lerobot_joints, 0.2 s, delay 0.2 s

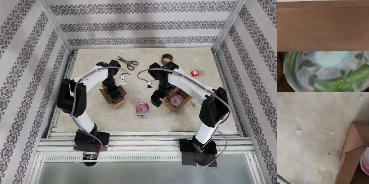R joints 43 100 88 -80 0 -12, 224 -91 148, -3 -3 -100, 82 -58 0, 92. L joints -16 95 67 -62 0 33, 273 218 84, 0 2 -100, -78 -63 -1, 92. Camera -193 -7 925, 50 6 -87, 9 -100 -2
{"right_j1.pos": 43.0, "right_j2.pos": 100.4, "right_j3.pos": 88.4, "right_j4.pos": -79.9, "right_j5.pos": -0.2, "right_j6.pos": -11.6, "right_grip.pos": 99, "left_j1.pos": -15.7, "left_j2.pos": 95.0, "left_j3.pos": 67.2, "left_j4.pos": -62.3, "left_j5.pos": -0.3, "left_j6.pos": 33.5, "left_grip.pos": 99}

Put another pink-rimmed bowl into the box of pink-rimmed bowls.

{"right_j1.pos": 52.2, "right_j2.pos": 106.5, "right_j3.pos": 96.3, "right_j4.pos": -80.8, "right_j5.pos": -0.4, "right_j6.pos": -4.1, "right_grip.pos": 100, "left_j1.pos": -15.9, "left_j2.pos": 94.1, "left_j3.pos": 74.2, "left_j4.pos": -72.8, "left_j5.pos": 0.2, "left_j6.pos": 33.3, "left_grip.pos": 100}
